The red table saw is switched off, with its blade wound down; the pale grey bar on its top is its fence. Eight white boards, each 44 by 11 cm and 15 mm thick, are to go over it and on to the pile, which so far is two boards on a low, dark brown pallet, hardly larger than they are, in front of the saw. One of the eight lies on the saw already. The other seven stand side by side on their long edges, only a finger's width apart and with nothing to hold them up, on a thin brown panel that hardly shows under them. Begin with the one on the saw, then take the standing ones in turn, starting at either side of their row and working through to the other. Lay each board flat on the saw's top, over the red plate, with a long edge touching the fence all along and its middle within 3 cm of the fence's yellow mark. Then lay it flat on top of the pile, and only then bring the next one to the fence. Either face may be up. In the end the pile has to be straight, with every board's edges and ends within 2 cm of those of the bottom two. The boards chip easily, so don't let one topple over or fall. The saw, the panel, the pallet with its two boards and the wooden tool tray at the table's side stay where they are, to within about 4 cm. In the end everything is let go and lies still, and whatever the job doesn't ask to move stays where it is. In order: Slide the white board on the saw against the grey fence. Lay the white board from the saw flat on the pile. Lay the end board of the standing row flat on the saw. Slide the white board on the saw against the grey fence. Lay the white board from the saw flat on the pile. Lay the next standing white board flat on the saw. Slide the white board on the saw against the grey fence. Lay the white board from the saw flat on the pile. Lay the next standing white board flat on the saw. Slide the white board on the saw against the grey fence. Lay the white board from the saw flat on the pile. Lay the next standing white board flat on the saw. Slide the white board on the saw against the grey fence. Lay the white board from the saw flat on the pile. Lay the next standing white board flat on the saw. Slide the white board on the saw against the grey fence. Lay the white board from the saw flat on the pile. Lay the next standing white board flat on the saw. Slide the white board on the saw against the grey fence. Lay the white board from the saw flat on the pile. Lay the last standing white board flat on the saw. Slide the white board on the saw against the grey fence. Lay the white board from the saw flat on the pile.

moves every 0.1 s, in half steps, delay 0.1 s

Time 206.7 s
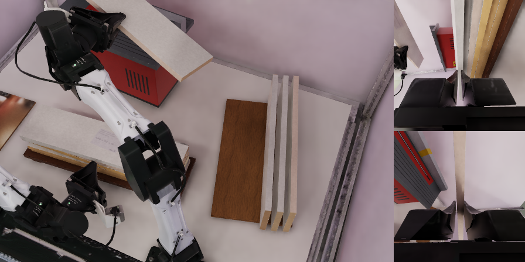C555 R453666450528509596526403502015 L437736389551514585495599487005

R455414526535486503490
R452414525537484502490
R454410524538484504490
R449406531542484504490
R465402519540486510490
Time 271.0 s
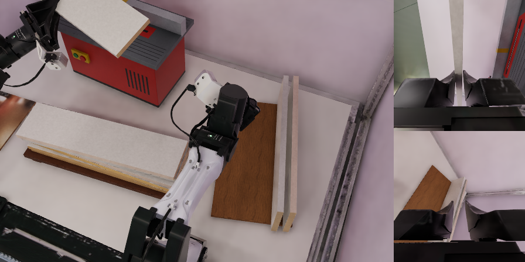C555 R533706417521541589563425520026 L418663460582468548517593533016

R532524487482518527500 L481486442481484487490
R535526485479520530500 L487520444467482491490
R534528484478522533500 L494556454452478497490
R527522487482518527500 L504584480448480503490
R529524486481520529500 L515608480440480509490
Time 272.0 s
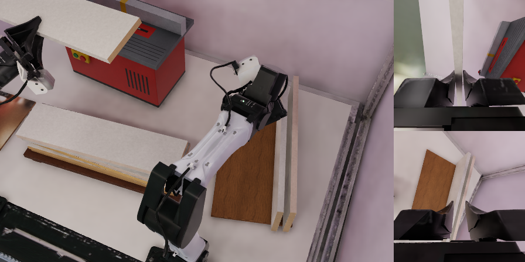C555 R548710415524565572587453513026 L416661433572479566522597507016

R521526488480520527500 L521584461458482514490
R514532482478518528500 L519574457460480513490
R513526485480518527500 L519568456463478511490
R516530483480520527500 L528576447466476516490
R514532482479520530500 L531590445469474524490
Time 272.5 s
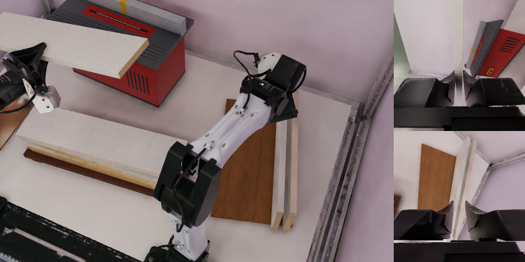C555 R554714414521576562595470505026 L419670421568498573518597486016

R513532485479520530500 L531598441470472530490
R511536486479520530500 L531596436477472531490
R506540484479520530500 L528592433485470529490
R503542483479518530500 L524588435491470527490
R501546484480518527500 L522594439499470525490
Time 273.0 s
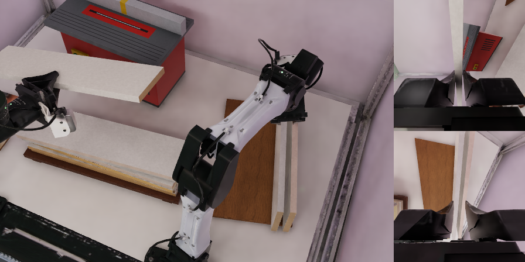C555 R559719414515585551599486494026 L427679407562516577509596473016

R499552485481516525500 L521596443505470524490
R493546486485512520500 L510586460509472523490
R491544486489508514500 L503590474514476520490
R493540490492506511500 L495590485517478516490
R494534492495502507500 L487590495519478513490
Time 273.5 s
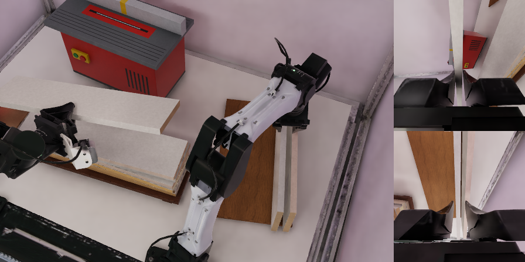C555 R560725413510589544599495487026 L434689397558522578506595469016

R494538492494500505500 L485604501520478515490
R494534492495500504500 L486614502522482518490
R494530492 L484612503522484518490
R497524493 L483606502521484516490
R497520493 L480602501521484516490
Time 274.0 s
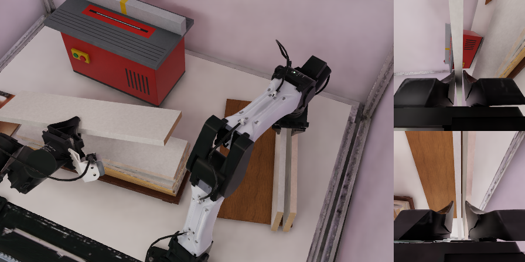C555 R559727412510590543599496485026 L434701396557521580507595470016

R497520493 L482602500524486517490
R495520494 L479608499523490520490
R495516494 L479606497526492523490
R496508497 L479596497526494523490
L479584499526494523490
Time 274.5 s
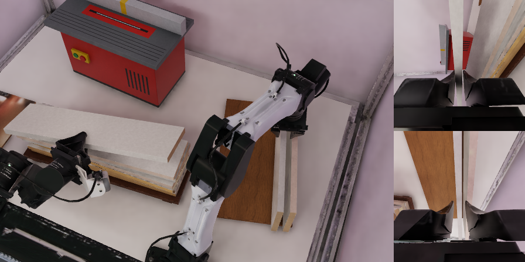C555 R559730412508590542599498485026 L436714393559519579506596473016

L475568503524492522490
L474562506524492522490
L471562505522492523490
L469568506523492525490
L469572506524492526490
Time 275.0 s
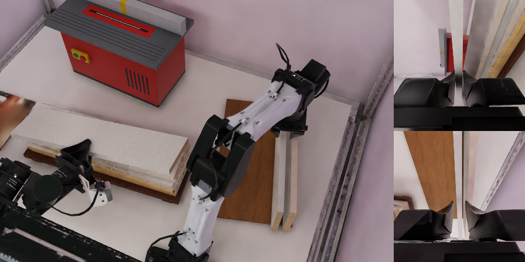C555 R559730412508590542599498485026 L438718392561516577506597476016

L468570507523492525490
L469570508522492523490
L468568507521492521490
L469562508518490520490
L469558508516490519490
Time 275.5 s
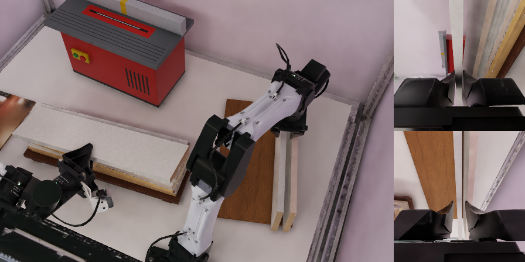C555 R559730412508590542599498485026 L438722391562513577503598481016

L469554508513490518490
L467554509512490521490
L467556509512490521490
L467556509513490523490
L469554508512490521490
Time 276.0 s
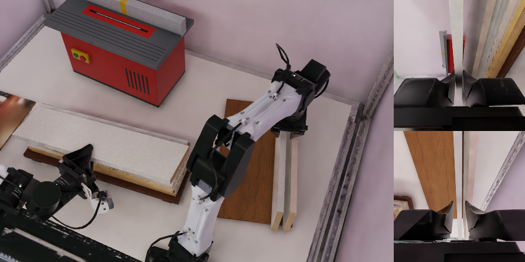C555 R559730412508590542599497486026 L437722391562512578502598483016

L474540510510492515490
L484518508504494505490
L492508506
L495506504
L499506503
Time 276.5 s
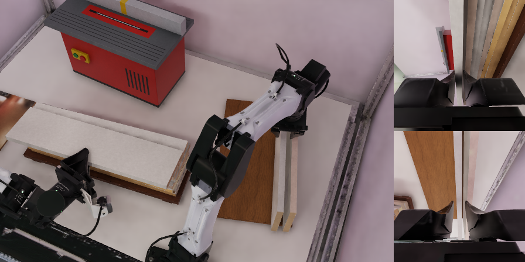C555 R559730412508590542599497486026 L434727392557512581496599488016

L501506502
L503506501
L502504499
L502504499
L504504498
L502504499
L504504498
L504504498
L502504499
L504510498499502503538
L504514498499502503538
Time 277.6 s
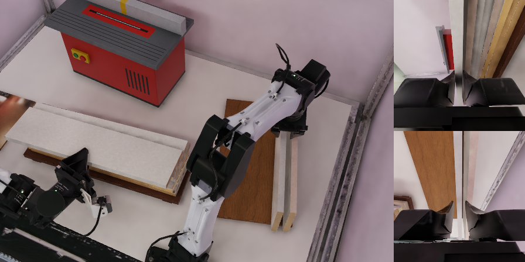C555 R559730412508590542599497486026 L433728392557512581496599488018

L504518498499502503534
L504516498
L504510498
L505506497
L506500490
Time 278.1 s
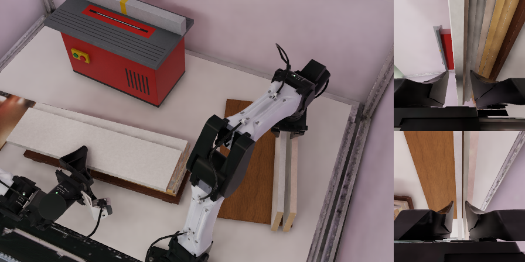C555 R559730412508590542599497486026 L433731392557513581495599487052

L508498485500500500500
L509498469501496502500
L510496455502494504500
L512488441502492504500
L507486441503488501500
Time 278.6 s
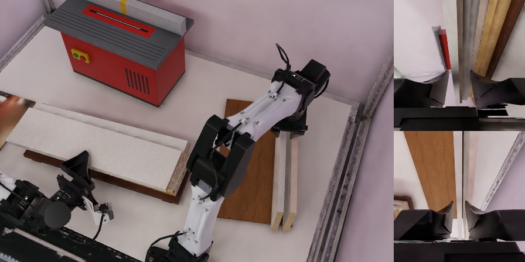C555 R559730412508590542599497486026 L435732387557515581496599485052

L497488457506488504500
L488492475510488506500
L480492494511492508460
L485486501510494506460
L491480500510496502466
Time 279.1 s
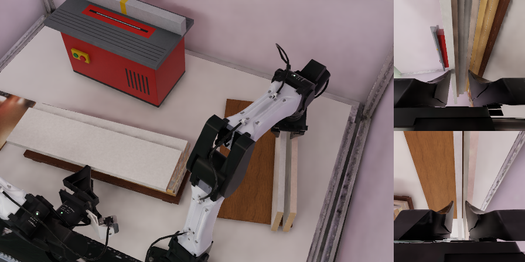C555 R559730412508590542599497486026 L435734382552517584495598483014

L498476496509498500493
L502474499509498500500
L505472502509498500500
L507468514509498500500
L510466526509498500500
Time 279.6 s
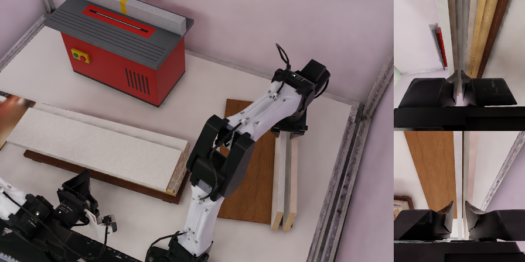C555 R559730412508590542599497486026 L434735382552517584496598483005

L517464536509500500500
L528456544506498499500
L532452544
L532456540
L520460541
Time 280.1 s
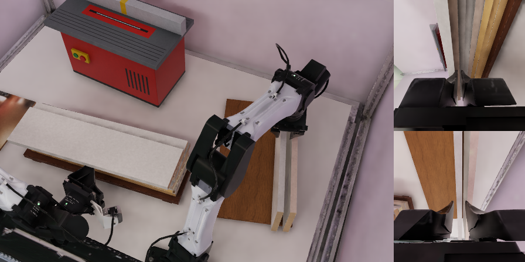C555 R559730412508590542599497486026 L437735389551515585494599485005

L514458542
L510460540
L507462537
L504466531
L499468529
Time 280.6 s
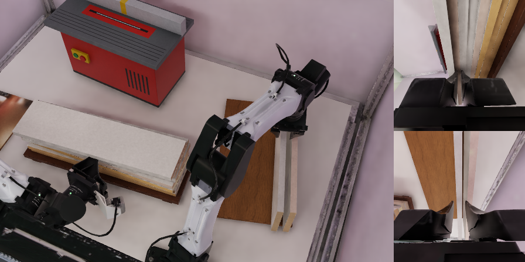C555 R559730412508590542599497486026 L438735395552516584493599486005

R500502500 L495470522
R500506500498500501500 L494472520
R500514500497500504500 L493474521504496498500
R501522502495500504500 L493476521504494498500
R501534502494500505500 L491472513504494500500
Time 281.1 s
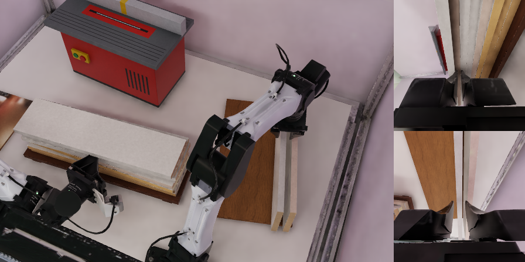C555 R559730412508591542599498486026 L437735396554515583495599485004

R499546503492500506500 L487470506504494500500
R499550503492500506500 L484466494504494500500
R502548504494500505500 L482464486504494500500
R508538507 L482462482504494500500
R510530511 L486460480504494498500
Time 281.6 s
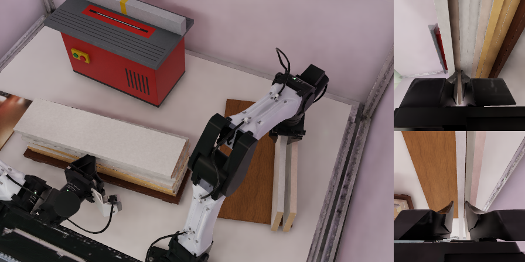C555 R558735410505592538599500486026 L435734395553515583493599486004

R511526513 L491460477503496496500
R510526511 L498460483502496495500
R509526509 L498460483502496495500
R509526509 L500460482502496495500
R507528510 L500458478502498495500
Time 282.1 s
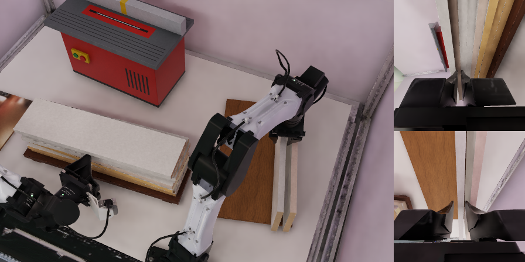C555 R558736410506592539599500486026 L433734393552516584492599486004

R507524510 L500458482502498495500
R507524510 L501460488502498495500
R507522510 L501462493502496495500
R507522510 L504460494501496493500
R507520510 L505460493501498493500
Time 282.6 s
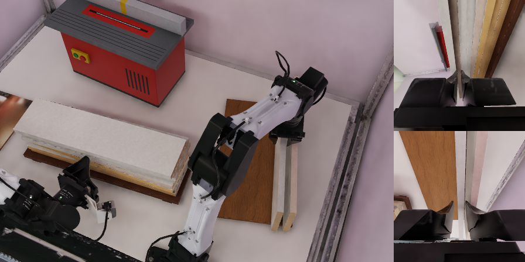C555 R558736410506592539599500486026 L433733391552516584492599486004

R507520510 L505462493501498493500
R506518508 L504466494502498495500
R504512505 L503476496
R502502504 L500490500
hold
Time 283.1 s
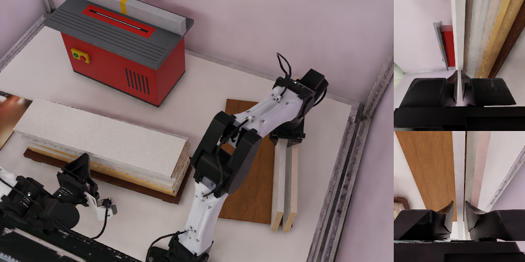C555 R559739411505592538599500486026 L434728390551514585496599486004

L498504501
hold
L500504500
hold
hold
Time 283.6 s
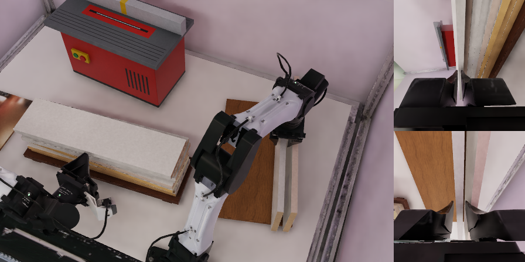C555 R559739412505592538599500486026 L434728390551514585495599487004

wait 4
R500498500498500501475
R500498500498500501475
R502498499498500501484
R502498499498500501486
R502498499500500500486
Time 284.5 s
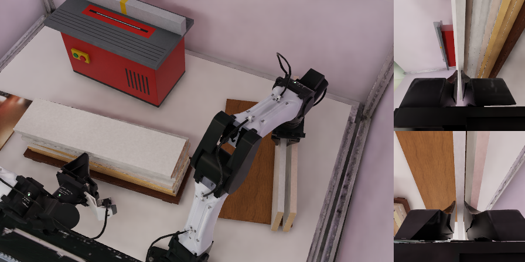C555 R559739412505592538599500486015 L434728390551514585495599487004

R502498499500500500486
R504492503
R504486505504500498490
R506466513508500494490
R505446520514498489490
R497412526523498482490
R490380534530498475490
R474342533536498465490
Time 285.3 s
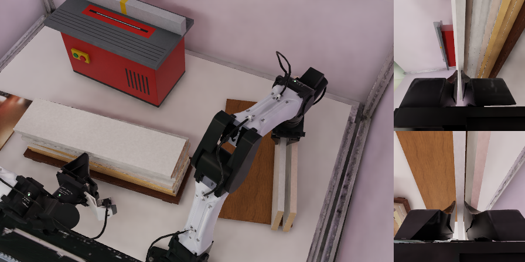C555 R558738413505592538599500487015 L434728390551514585495599487004

R480348527535498466490
R473332522539500461490
R467330518539500457490
R459324515539502452490
R468352513534502459490
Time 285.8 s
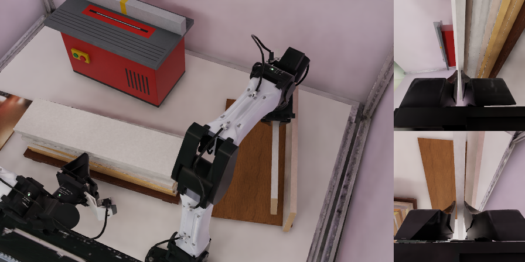C555 R550717416520584550598483489015 L434728390551514585495599487004

R466346512536504459490
R469342508536506454490
R460326508539508448490
R469342510540506454490
R467324509548506452490
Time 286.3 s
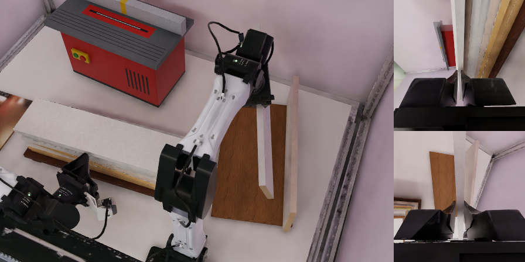C555 R537701418531576558594466493015 L434728390551514585495599487004

R495356504542510462490
R481346507543510455490
R457332512547506451490
R464348508544506459490
R450334506550504456490
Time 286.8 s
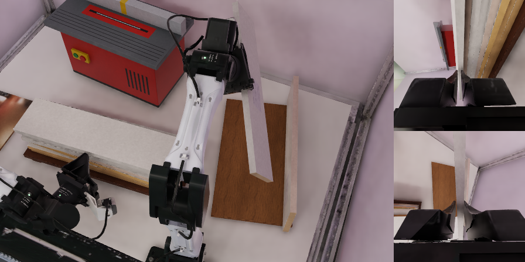C555 R525688421541565565587450495015 L434728390551514585495599487004

R486356498548512466490
R473348500549514459490
R459352506549508459490
R447348510551506458490
R444348513552504460490
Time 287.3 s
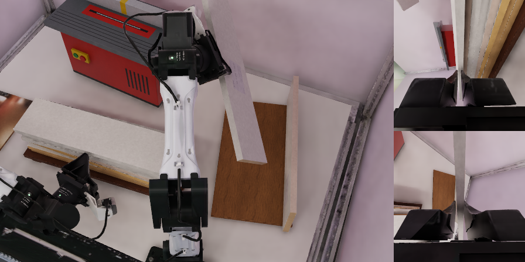C555 R512678423546552572577436497015 L434728390551514585495599487004

R478366504549510468490
R481374507545512469490
R475384512543510470490
R457388516542506467490
R463398516540504476490
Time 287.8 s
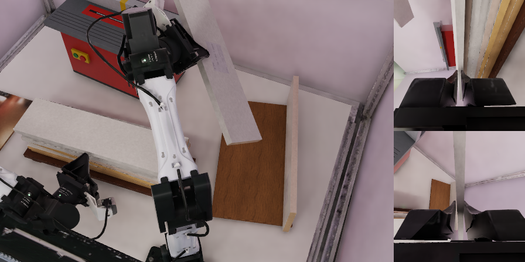C555 R501670425548539578566425496015 L434728390551514585495599487004

R463404520539504479490
R466408521539506479490
R454408524537502476490
R461414516536502483490
R459420520534500484490
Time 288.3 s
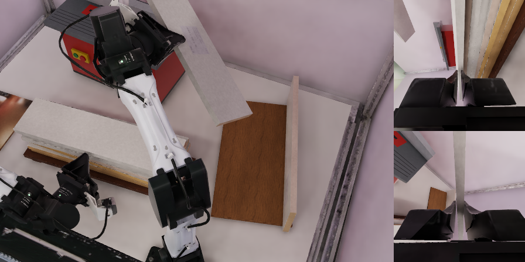C555 R486664432543526586553416499015 L434728390551514585495599487004

R461422521534500484490
R451426528533500482490
R461434521530500488490
R456440523530498488490
R457438525530496488490
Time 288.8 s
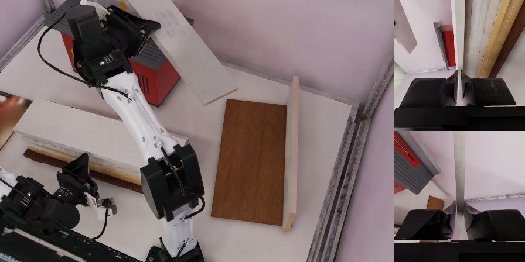C555 R474663439538518591543410500015 L434728390551514585495599487004

R448432530532494489490
R459436522531496494490
R454440524530494492490
R452434525531492494490
R443426530535488494490
